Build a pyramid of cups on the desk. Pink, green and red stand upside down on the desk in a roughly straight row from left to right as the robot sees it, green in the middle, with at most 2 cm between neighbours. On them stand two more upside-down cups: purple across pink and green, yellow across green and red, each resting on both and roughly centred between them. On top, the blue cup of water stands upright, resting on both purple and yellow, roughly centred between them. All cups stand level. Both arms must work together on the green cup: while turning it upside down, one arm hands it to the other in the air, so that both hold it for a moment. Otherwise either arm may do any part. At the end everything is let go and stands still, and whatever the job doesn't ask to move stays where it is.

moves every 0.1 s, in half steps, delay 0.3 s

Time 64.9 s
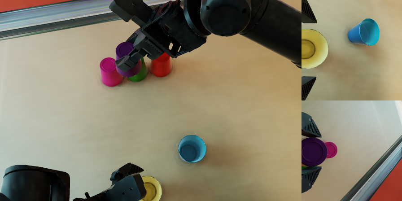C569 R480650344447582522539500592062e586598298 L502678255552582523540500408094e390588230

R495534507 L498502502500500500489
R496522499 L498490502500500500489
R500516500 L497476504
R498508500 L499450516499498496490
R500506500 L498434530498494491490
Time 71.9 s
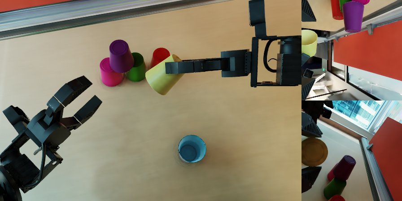C569 R512636326411543516544573552062e633610263 L472634314569500572500400499107e385593206

R502502509524484474490
R501502506524484474490
R501502506523484476490
R499500506523484476490
R497500504524484474490
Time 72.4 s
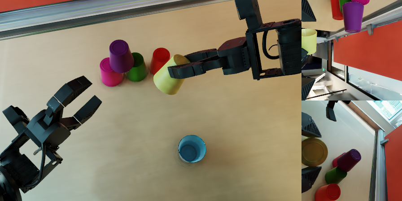C569 R515639327422561514550549571062e629607271 L472634314569500572500400499107e385593206

R496498501524484474490
R496498501524482474490
R497496504524482474490
R497496504524484474490
R495494503518488481490
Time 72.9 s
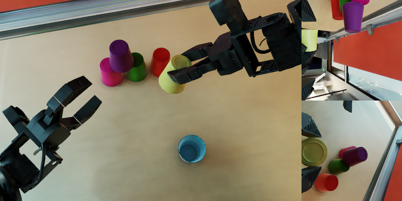C569 R516642327436575517548521585062e622605279 L472634314569500572500400500107e385593206

R496494501513490488490e497466516
R500496502507496495490e507470505
R504496503
hold
R500496502
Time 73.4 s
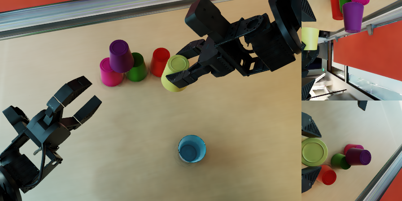C569 R515642327447582522540501592062e616601285 L472634314569500572500400500107e385593206

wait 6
R492500509
R485500515
R469500531
R461500541e464480527
R456500546e462474529
